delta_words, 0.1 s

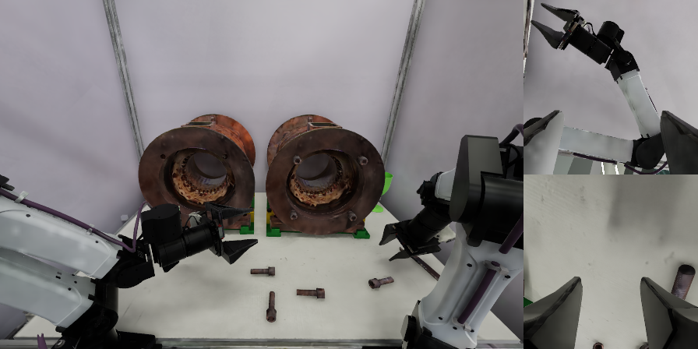R 376 435 495, -6 92 39, 21 39 -90, 44. L -31 303 423, 82 2 58, -13 -97 22, 73. Camera 500, 0 37 93, 100 0 0

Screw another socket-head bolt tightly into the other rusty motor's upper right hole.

R left 21 down 19 near 58 tipnear 25 ccw 5 tipleft 4 close 1 L tipaway 0 open 1
